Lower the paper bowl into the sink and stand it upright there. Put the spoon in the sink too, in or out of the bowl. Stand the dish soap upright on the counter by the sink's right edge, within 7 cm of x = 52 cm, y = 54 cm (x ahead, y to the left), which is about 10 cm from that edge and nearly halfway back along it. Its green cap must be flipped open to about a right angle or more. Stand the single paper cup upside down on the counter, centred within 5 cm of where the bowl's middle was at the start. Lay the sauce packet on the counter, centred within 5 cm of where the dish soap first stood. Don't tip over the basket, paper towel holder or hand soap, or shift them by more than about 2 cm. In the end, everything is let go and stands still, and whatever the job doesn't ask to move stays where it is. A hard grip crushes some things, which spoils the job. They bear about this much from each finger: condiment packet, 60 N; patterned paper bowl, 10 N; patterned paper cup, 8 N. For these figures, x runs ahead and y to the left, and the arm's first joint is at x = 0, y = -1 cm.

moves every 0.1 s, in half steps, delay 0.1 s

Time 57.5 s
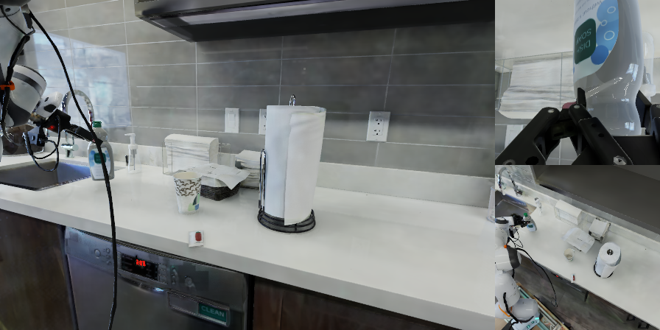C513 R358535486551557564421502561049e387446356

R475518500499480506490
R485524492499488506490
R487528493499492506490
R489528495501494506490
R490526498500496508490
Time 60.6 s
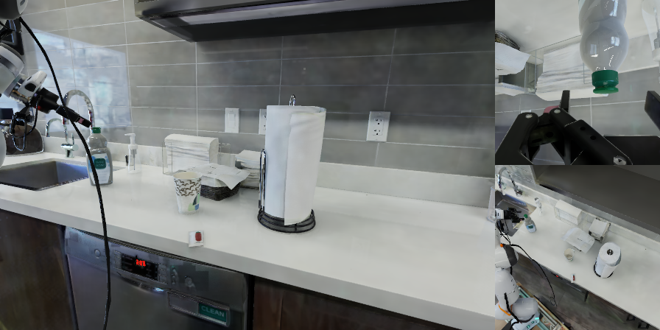C513 R355518483568556547444498583077e380450359

R472502504491564504500
R474514504490548506500
R473526502492532506500
R477532501490518506500
R482528496491510504500
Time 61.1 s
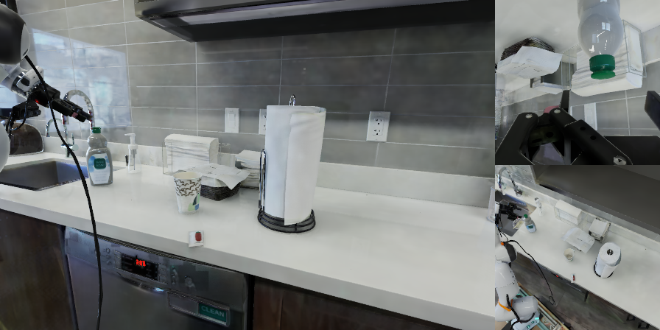C513 R354514485578556528469496595077e369465369

R486522491489508504500
R489520487489506504500
R487514493491504502500
R492502500
R497492505
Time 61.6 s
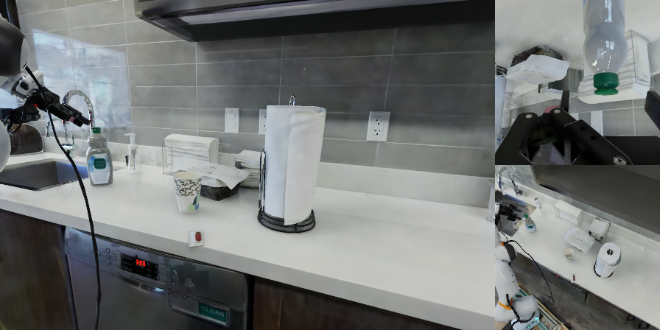C513 R352519483579558522473501596077e367471371

R501488506
R503490505
R504494501
hold
hold
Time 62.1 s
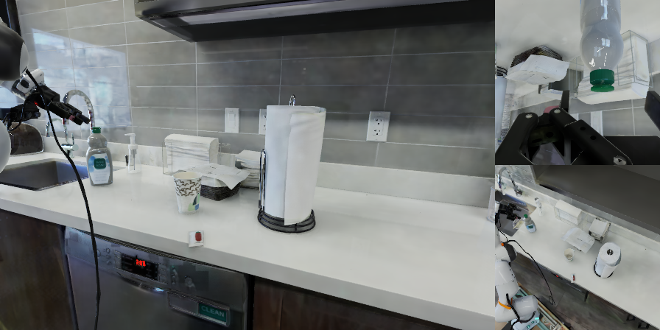C513 R351517484578559522473500596077e365473371

hold
hold
hold
hold
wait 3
R500496500
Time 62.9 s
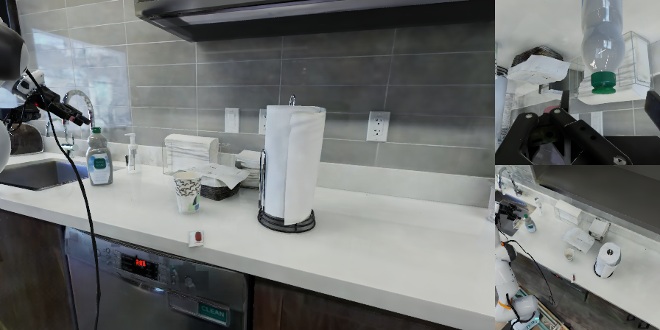C513 R352518484578558521473501596077e366473371

R500496500
R498496500
R508500502502498500482
R517504506502498500482
R524508510502498500485
R526510512501496502494
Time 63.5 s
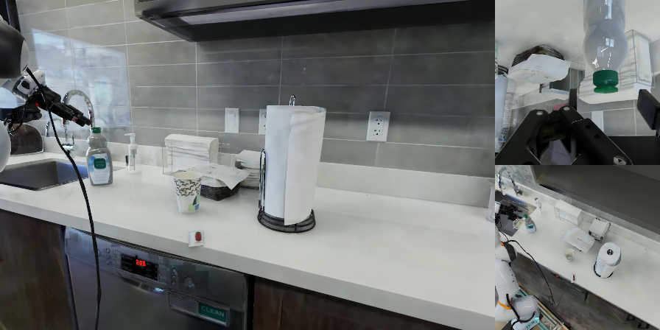C513 R353518484579558521473501596061e366471371

R522510513
R516508510
R513508507
R511508507
R508508508
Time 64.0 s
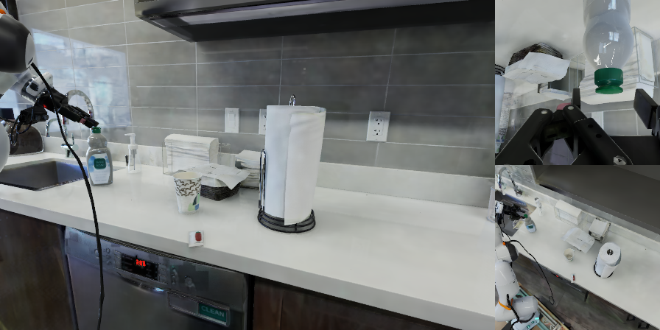C513 R358519485579558522473501596058e369469371

R504506507
R499504506
R495504505
R493504504
R493504504
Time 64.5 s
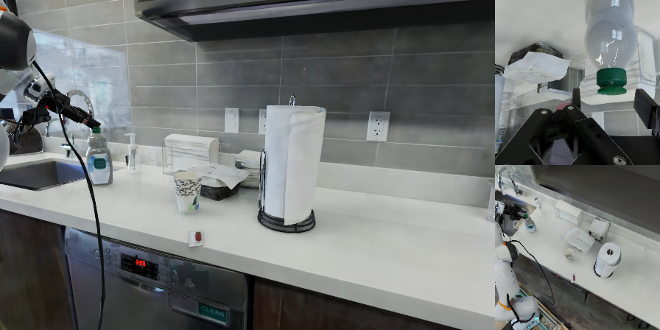C513 R360520485579558522473501596058e371468371

R495502505
R497500503
hold
hold
hold
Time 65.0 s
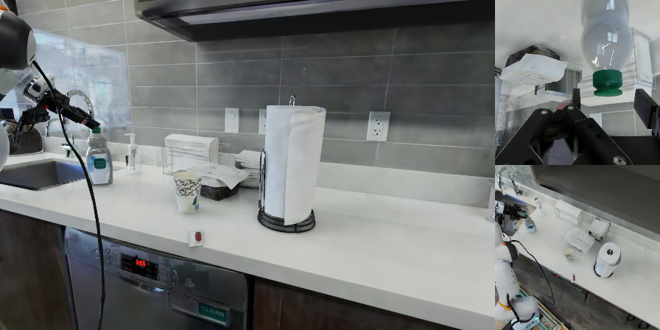C513 R359520486578559523472500596058e371467371

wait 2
R500502500
R500504500
R500504500
R500504500
R500504500500500500460
R500502500500500500460
R500502500500500500460
R500500500500500500460
R500500502500500500465
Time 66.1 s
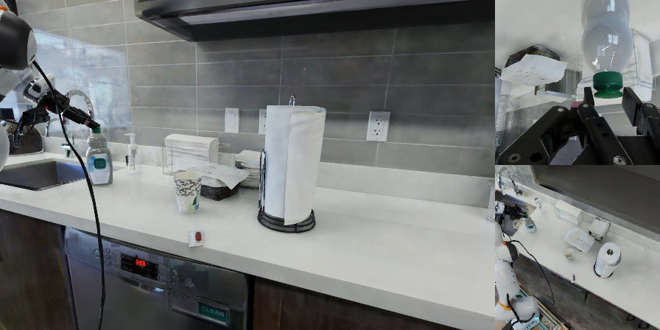C513 R359520486578559523472500596032e371467371

R500500500500500500472
R500500500500500500473
R500500500500500500473
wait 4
R502500500496500516490
R502498500491500531490
R503498503487498546490
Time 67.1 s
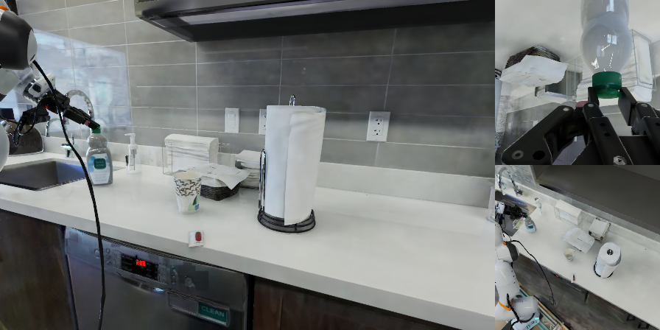C513 R359520486576561522472500596028e372467371

R503498505483498554490
R503498505483496554490
R503498505483496554490
R503500505484496552490
R501500504484496552490
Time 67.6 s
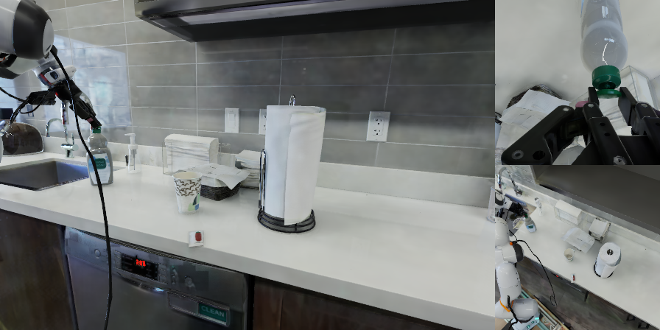C513 R360520486552584514473500596028e382461371

R503500505486496552490
R503500507486496552490
R503502507486496552490
R503502507486496552490
R503504507486496552490
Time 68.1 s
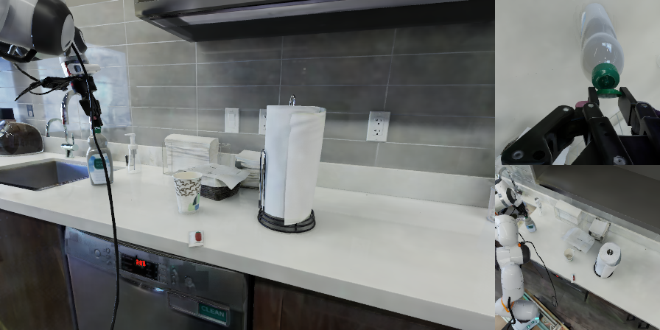C513 R360519486520598505473501596028e392459371

R502504509485496554490
R502504509485496554490
R502506511485494554490
R501506513485494554490
R501506513485496556490
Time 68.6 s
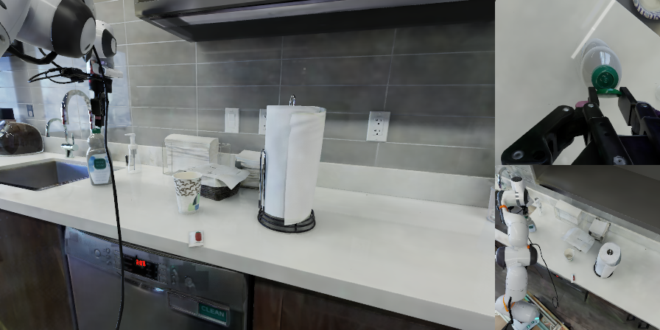C513 R361519485487599496473501596028e403459373

R501508515485496556490
R503508515482496557490
R503510515482494557490
R503510515482494557490
R501510515484494560490
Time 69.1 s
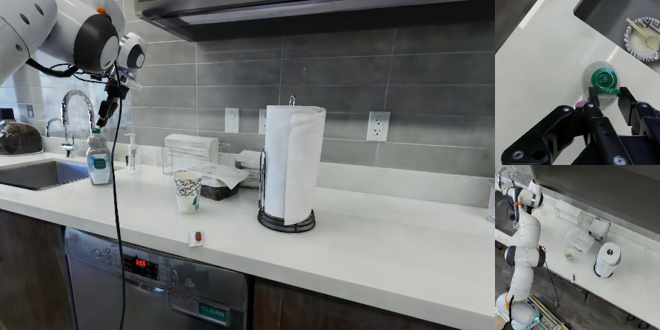C513 R362519485455588487473501596028e412465376

R503512513484496560490
R503512513484496560490
R505514514484496558490
R504512511490496543490
R504512511494496527490
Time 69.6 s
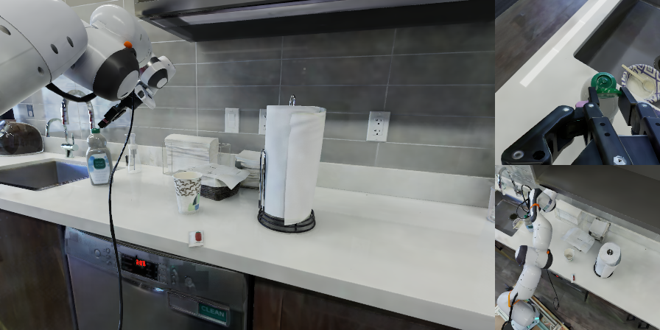C513 R362519486428566479473501596028e420475381

R502512509499496514490
R500510508501496506490
R501510506501496504490
R503510507
R504512507
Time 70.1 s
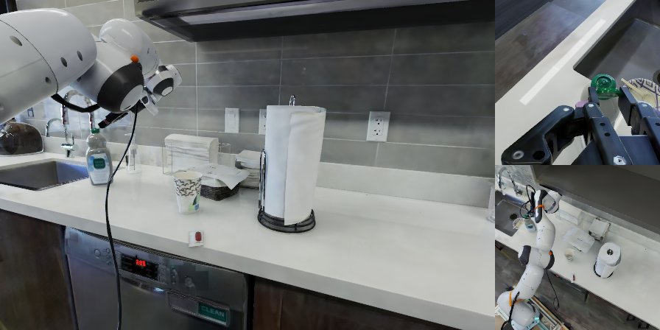C513 R362519486423559477472501596028e421480383

R506512508
R508512508
R506510508
R505510505
R501510504
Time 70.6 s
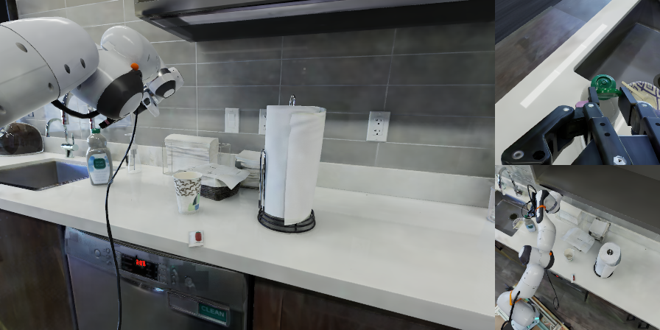C513 R363519487422557476471501596028e420483384

R501508504
R500508502
R501508502
R501508502
R501508502
R501508502
R501508502
R501508502
R501508502
R501508502501500496531
R501510502501500496531
R503510503501500496531
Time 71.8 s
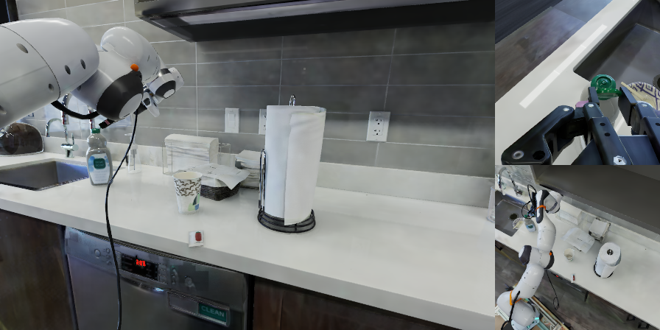C513 R362520487422557475470500595032e420484384

R503502503501502496522
R508492502501502496513
R508486502
R507486497
R503490495
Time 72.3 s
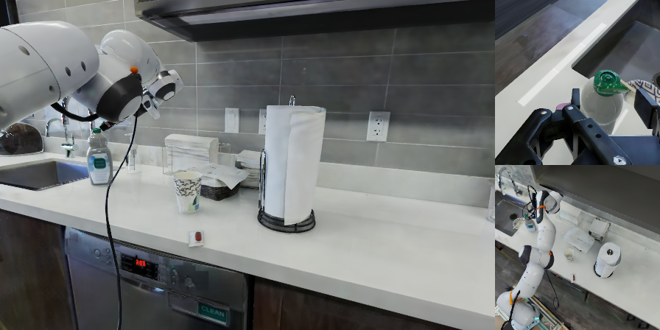C513 R362522488422558476470500596059e420485385

R500494492
R500496492
R500498492
R498500491
R498502491
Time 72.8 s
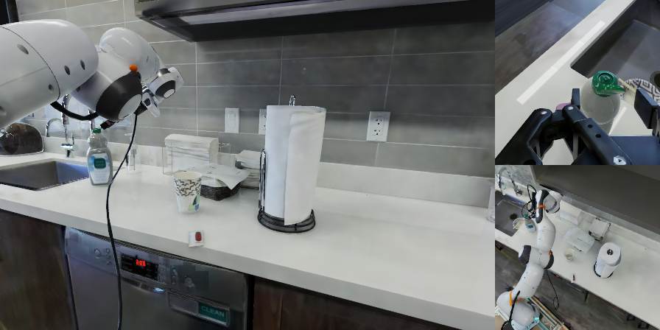C513 R363520488423559477471499596059e420484384

R541498485504500484500
R583492478511498470500
R612492450520486466500
R621494424528474470500
R617506396528460476500
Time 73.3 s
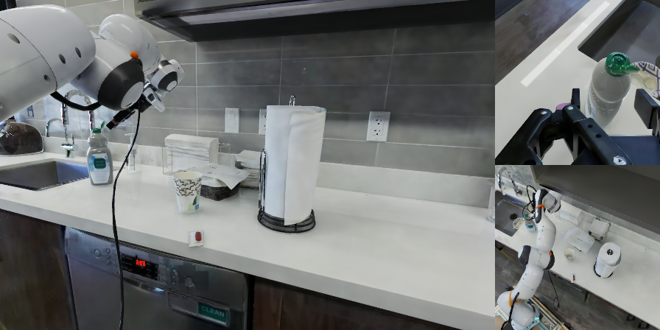C513 R372520485431568477468499595059e423477381

R612520381530454478500
R606526373529450480500
R598528371529448482500
R594524372531448483500
R591522374533446483500
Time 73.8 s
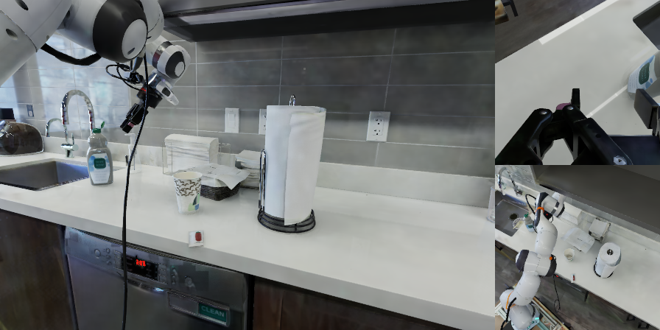C513 R394521465447580472443490582059e430458365

R591520375533446483500
R593520376533446483500
R593518376535446482500
R592518378535446482500
R592516378536444480500
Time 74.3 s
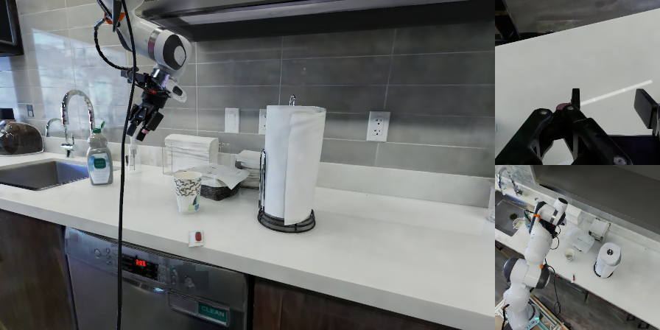C513 R413525443463588472420485558059e426442346

R588512379535444482500
R585510382535446482500
R587508385535446482500
R588506387538446480500
R588504389537444482500
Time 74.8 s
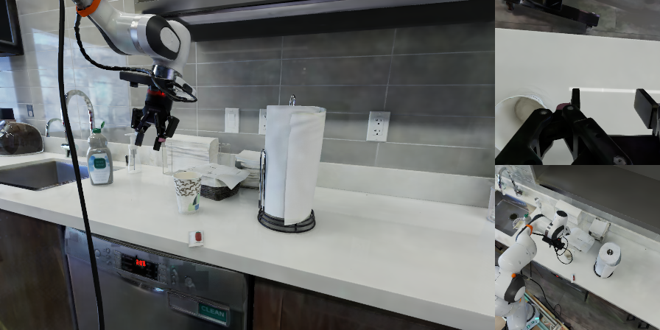C513 R433529420480595477405486527059e406432328

R584510396537446482500
R580516404535448483500
R575530419532452485500
R572542431530456486500
R568558446525462489500
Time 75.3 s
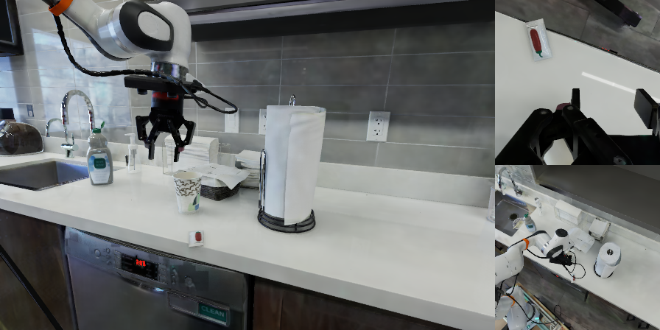C513 R452533398494599489400494498059e387431315

R565570458522466493500
R564586472517472496500
R566596483514476495500
R562598498509482498500
R560598508506484499500
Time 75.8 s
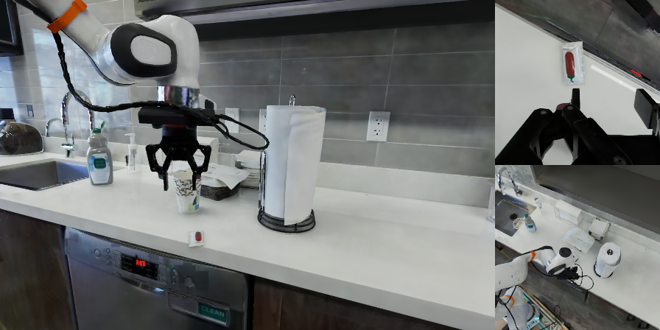C513 R465548386500600498401499485059e388431312

R550580516504486501500
R542564522504488501500
R531538526504490499500
R522516530504490499500
R515502530505490497500
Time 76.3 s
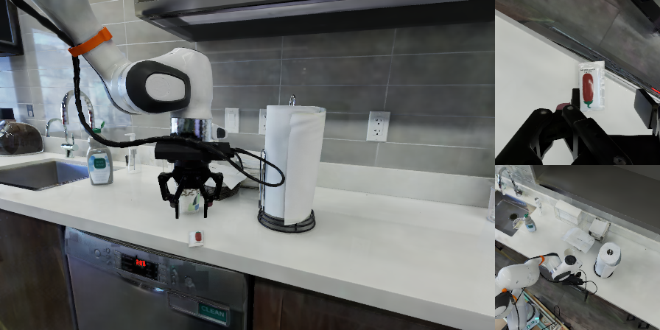C513 R471562383499600498401499483059e399430317

R513494532505488497500
R513494532505488497500
R514494530505490497500
R510496527502492499500
R505498522502494500500
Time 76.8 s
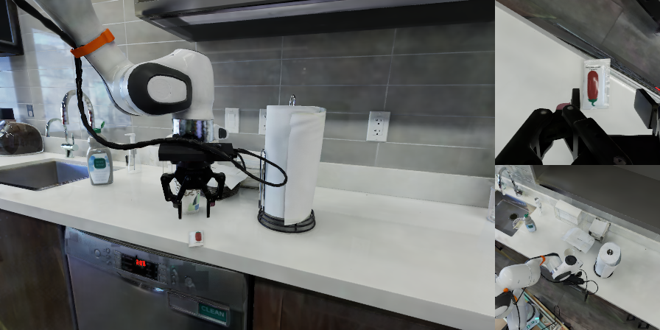C513 R473562384500600500402500481059e401430318

R500502516
R498504510
R497502505
hold
hold
